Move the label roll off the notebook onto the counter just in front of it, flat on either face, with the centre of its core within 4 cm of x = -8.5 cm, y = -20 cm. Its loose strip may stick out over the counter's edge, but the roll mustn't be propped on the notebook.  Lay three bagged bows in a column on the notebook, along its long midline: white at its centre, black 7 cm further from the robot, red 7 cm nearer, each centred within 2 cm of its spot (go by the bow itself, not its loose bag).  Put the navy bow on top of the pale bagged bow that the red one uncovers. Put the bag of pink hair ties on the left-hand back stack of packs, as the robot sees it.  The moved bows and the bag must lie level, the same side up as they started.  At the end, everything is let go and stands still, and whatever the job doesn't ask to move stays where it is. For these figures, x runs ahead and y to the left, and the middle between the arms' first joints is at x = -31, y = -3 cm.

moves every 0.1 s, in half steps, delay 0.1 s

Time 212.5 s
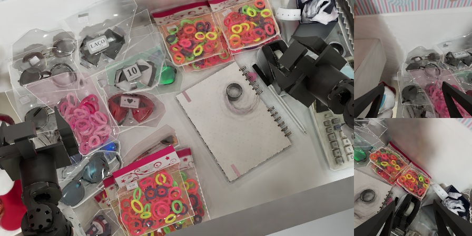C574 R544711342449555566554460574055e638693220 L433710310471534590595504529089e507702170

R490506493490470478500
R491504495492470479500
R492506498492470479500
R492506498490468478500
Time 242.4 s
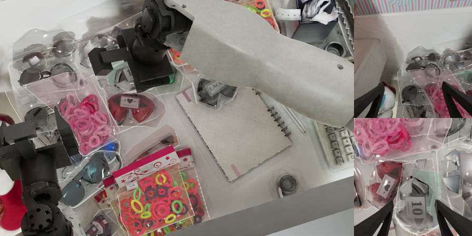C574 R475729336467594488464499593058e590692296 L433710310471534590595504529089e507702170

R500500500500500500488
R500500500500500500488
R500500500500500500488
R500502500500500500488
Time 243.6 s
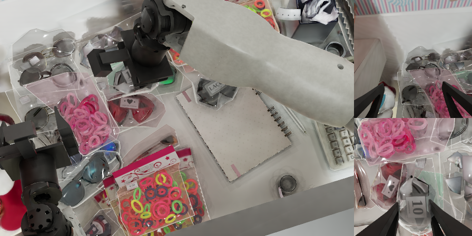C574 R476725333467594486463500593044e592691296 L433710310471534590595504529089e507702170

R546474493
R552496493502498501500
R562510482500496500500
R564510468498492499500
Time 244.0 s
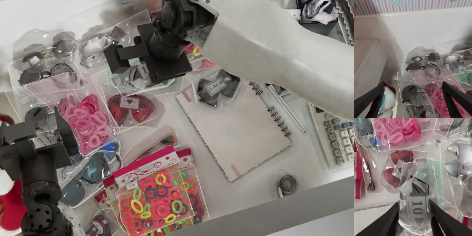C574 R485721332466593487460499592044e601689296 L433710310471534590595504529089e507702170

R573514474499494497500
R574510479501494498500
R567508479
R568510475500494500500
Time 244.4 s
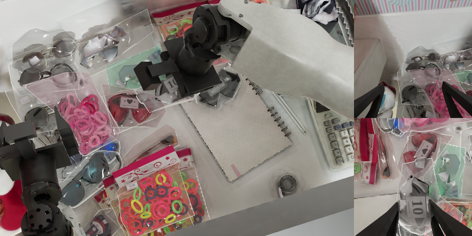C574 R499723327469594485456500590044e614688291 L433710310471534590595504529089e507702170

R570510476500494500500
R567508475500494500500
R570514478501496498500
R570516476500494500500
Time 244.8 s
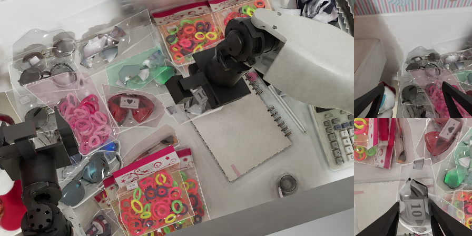C574 R511725322469594484453500588037e626686286 L433710310471534590595504529089e507702170

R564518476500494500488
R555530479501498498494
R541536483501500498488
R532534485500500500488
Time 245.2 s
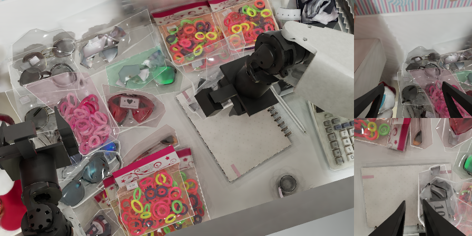C574 R522729318469594483451500587026e636683280 L433710310471534590595504529089e507702170

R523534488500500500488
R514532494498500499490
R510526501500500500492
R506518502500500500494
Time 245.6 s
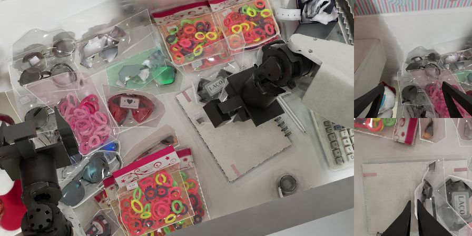C574 R525735317469594483450500587003e638683277 L433710310471534590595504529089e507702170

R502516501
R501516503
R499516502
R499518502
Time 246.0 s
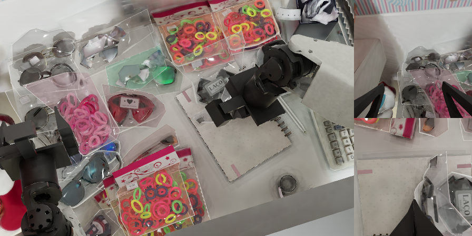C574 R526738317470594483450500587000e638684276 L433710310471534590595504529089e507702170

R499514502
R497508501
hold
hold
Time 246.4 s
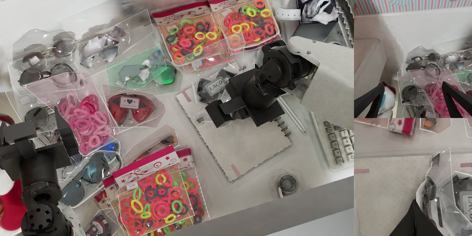C574 R525739317470594482450500587000e638684276 L433710310471534590595504529089e507702170

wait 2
R501492498
R501484496
R503480497
R503478497
R506486502
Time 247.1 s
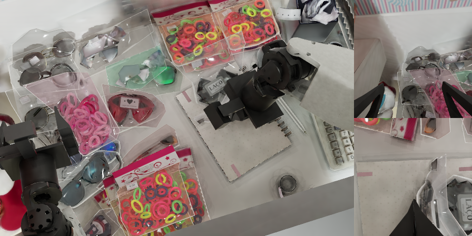C574 R525737316469594482450500587000e638684276 L433710310471534590595504529089e507702170

R504492501
R502496501
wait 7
R504498495
R505496489
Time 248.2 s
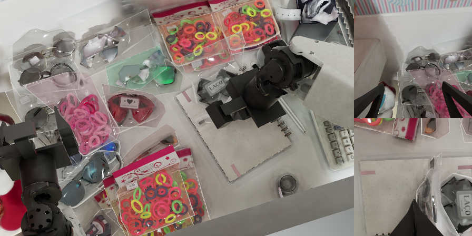C574 R526736316469594483450500587000e639683276 L433710310471534590595504529089e507702170

R504496493
R504502495
hold
hold
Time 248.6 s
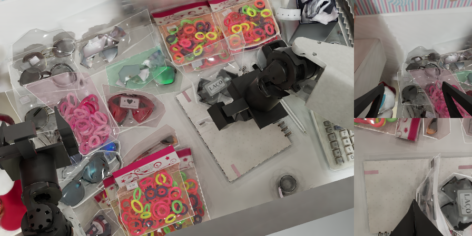C574 R526735315469594483450500587000e640683276 L433710310471534590595504529089e507702170

hold
R496498505
R493494510
R493494508
R492494512
R491494514
R491494514
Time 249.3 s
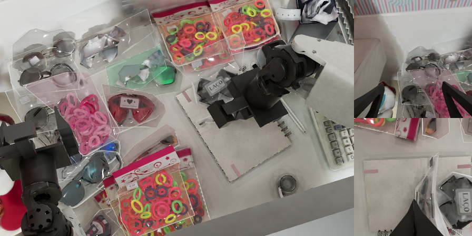C574 R526735317470594482450500587000e639683277 L433710310471534590595504529089e507702170

R491496514
R491498514
R490496513
R493498508
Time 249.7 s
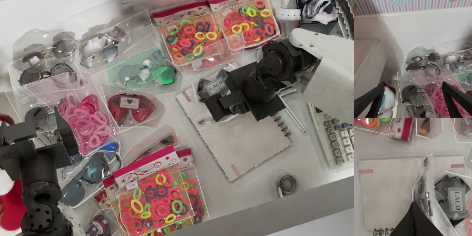C574 R525734319470594483451500587000e638683278 L433710310471534590595504529089e507702170

R495500503
hold
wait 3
R496500507
R495498511
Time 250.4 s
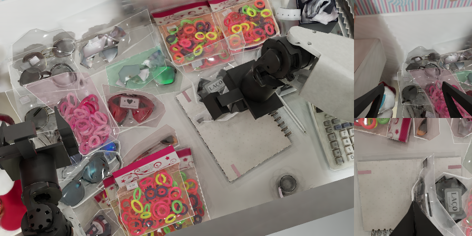C574 R524734319470594482450501587000e637683279 L433710310471534590595504529089e507702170

R495498511
R493498510
R492498512
R493498510
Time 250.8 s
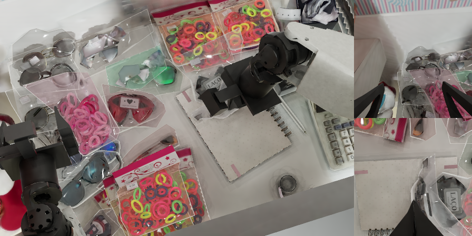C574 R523734321470594482451501587000e635684280 L433710310471534590595504529089e507702170

R496498507
hold
hold
hold
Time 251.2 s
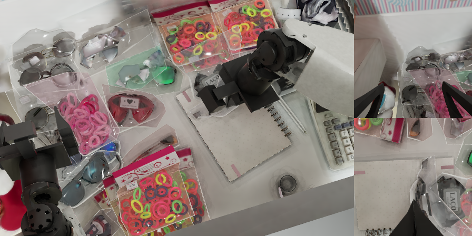C574 R522733322469594482450500587000e635684280 L433710310471534590595504529089e507702170

R503500497
R504500493
R507500490
R505498489
R505500491
R503502497
hold
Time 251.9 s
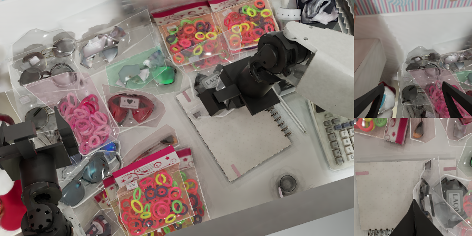C574 R522733321469593482450500587000e636683280 L433710310471534590595504529089e507702170

hold
R504492493509488499500
R510484488518474495500
R509478486521468494500
R505472497520468496500
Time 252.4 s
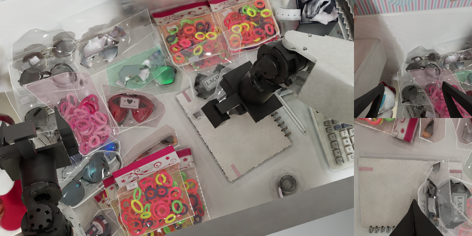C574 R524732317474596486438495579000e637681281 L433710310471534590595504529089e507702170

R503478505522468496500
R503486505523468494500
R502492501521468494500
R499490502518468495500
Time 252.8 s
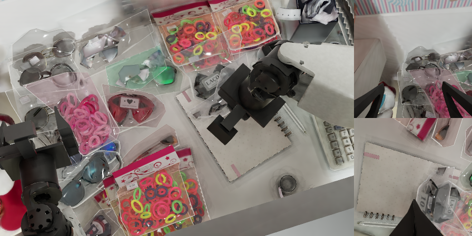C574 R524730317479598496422486561000e639678285 L433710310471534590595504529089e507702170

R500488506520470496500
R500488508521470494500
R499490504521468494500
R497488503521468494500
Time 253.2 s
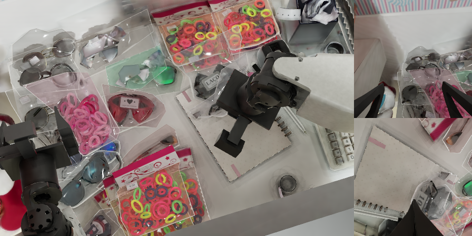C574 R525729317483598505410482540000e639676287 L433710310471534590595504529089e507702170

R498488506520468496500
R498490506520468496500
R498490506523468494500
R499492504521468494500
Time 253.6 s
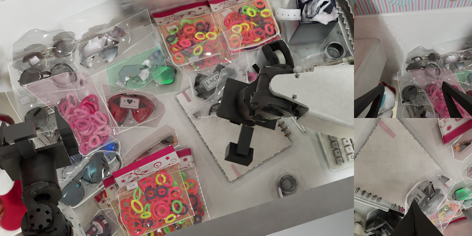C574 R525728317485597517402482513000e640673289 L433710310471534590595504529089e507702170

R497492503520468496500
R498492508520470496500
R498492506520470496500
R499492504520468496500
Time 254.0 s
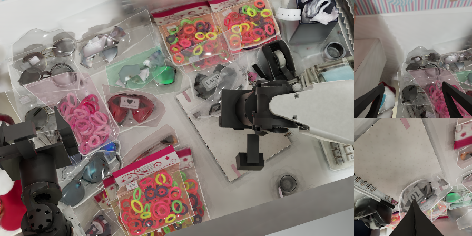C574 R524727318483595527402485489000e642671290 L433710310471534590595504529089e507702170

R499494504521468494500
R501496504521468494500
R498498506520468496500
R501500504520470496500
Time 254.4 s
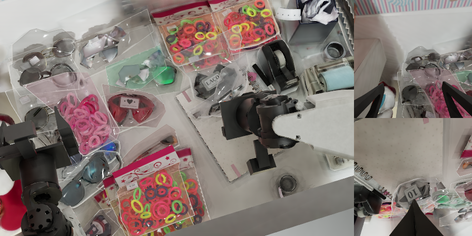C574 R524727318479591535406491467000e644669291 L433710310471534590595504529089e507702170

R503502505521470494500
R501502504521468494500
R499500504511482497500
R500496506504496499500
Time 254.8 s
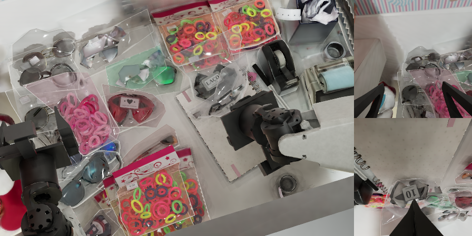C574 R524728318474587542414499449000e646667291 L433710310471534590595504529089e507702170

R501496504
R499496504
R499496504
R499496504
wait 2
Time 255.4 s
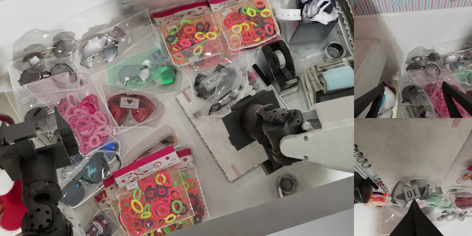C574 R524728318474587542414499449000e646666291 L433710310471534590595504529089e507702170

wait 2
R501500504496504505540
R501500509495508511540
R505502512491508514540
R509506511492508512540
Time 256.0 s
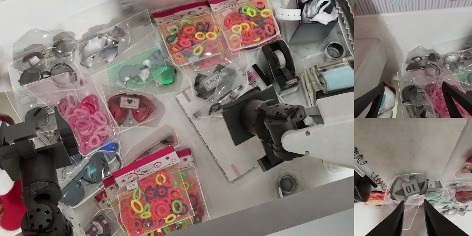C574 R523726320469586541412492452043e647665291 L433710310471534590595504529089e507702170

R512510510492510512540
R508510509491510514532
R506512506489510515516
R508512509489510515506
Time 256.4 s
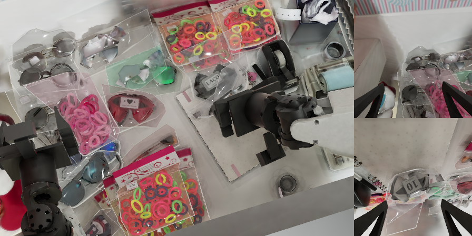C574 R523726323463585538411479459088e650663289 L433710310471534590595504529089e507702170

R508514509493506508500
R506518508
R501516504
R497514501
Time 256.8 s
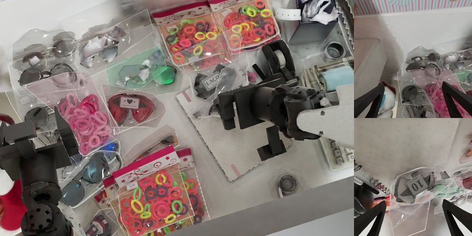C574 R525728326462584538410476463089e652662288 L433710310471534590595504529089e507702170

R494514500
R494514500
R496510499
R499506496
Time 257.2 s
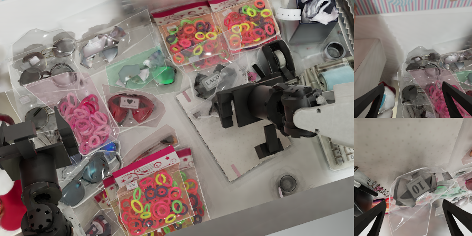C574 R524729326461584537410475463089e651663289 L433710310471534590595504529089e507702170

R501506496
R501506496
R501506496
R501504496
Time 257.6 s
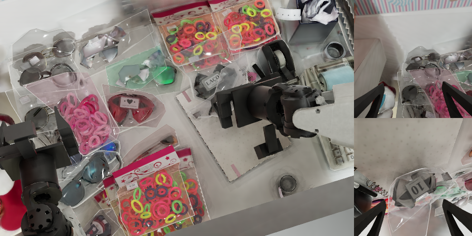C574 R524730326461584537411475463089e651663289 L433710310471534590595504529089e507702170

hold
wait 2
R498506499
R496514499
R494518498
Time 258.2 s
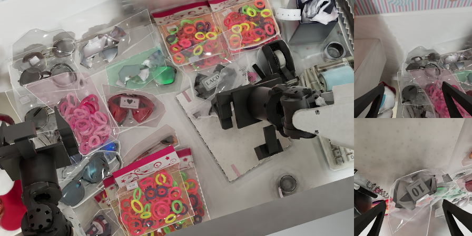C574 R524731326461584537411475463089e650663288 L433710310471534590595504529089e507702170

R492518500
R494510500
R495508503
R494510505
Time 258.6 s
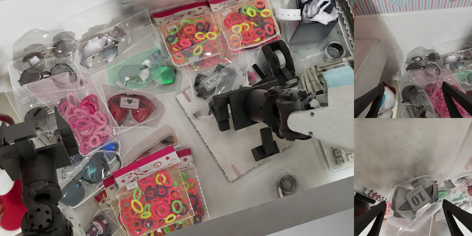C574 R523734326461584537411475462089e649665288 L433710310471534590595504529089e507702170

R494510505
R492510504
R492510504
R495510503
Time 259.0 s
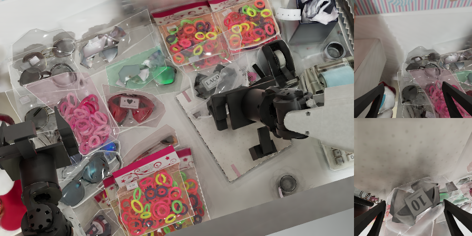C574 R522736327461585537411475463089e648666289 L433710310471534590595504529089e507702170

R497504501
hold
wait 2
R499500502500500500495
R499500502500500500495
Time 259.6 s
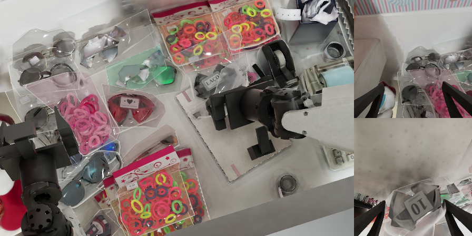C574 R521736327461585537411475463088e648666289 L433710310471534590595504529089e507702170

R500500500500500500490
R498500499500500500490
R498500499500500500490
R500500500500500500490
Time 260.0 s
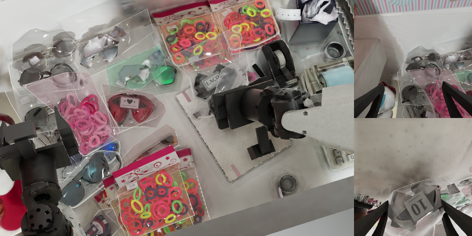C574 R521737327461585537411475463075e648666289 L433710310471534590595504529089e507702170

R500500500500500500490
R502500501500500500490
R500500500500500500490
R500500500500500500495
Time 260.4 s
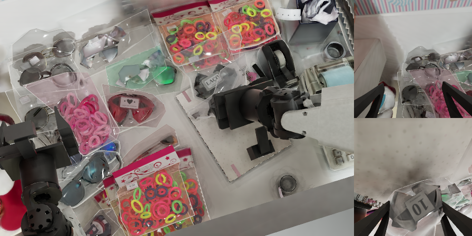C574 R521737327461585537411475463072e647667289 L433710310471534590595504529089e507702170

R500500500500500500495
R504494495496500499495
R508486488492502498505
R509488486485502493500
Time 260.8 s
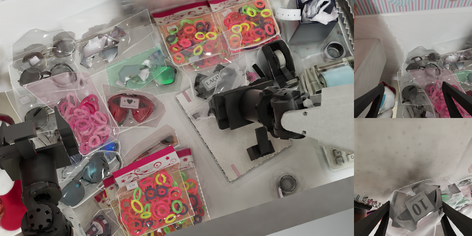C574 R521736325462586534410474464072e647666289 L433710310471534590595504529089e507702170

R508490488482502490500
R504492495477502487500
R500492500473502485500
R496494501469502486500
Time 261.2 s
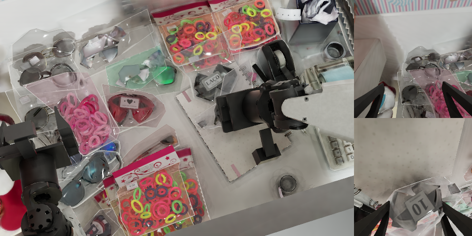C574 R525736322471594519407478470072e646666291 L433710310471534590595504529089e507702170

R496496501469504486500
R497498501469504484500
R496500501469502484500
R496498501469502484500
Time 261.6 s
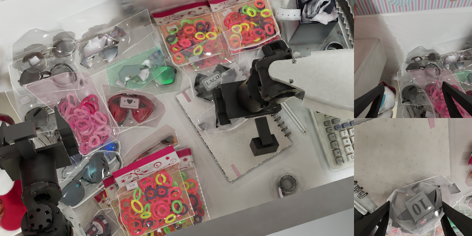C574 R525737320483598496404483477072e639668296 L433710310471534590595504529089e507702170

R496498501469504484500
R496498501469504484500
R496498501469504486500
R496498501469502486500
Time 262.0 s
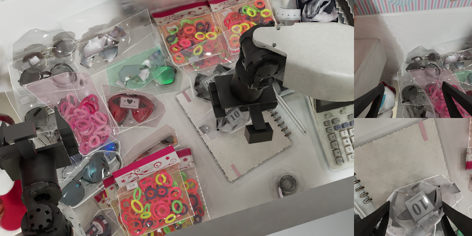C574 R526737319494596473402489483072e632669301 L433710310471534590595504529089e507702170

R497500501469502484500
R496502501469502484500
R494500498469504484500e457482543
R496504501478502489500e470472543
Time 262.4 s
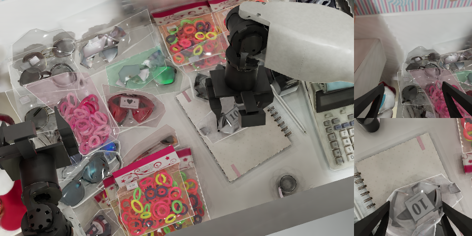C574 R526738316504588452401497487072e625669306 L433710310471534590595504529089e507702170

R500504508488502492500
R497504518
R496508507e493478521
R498510499e495472524
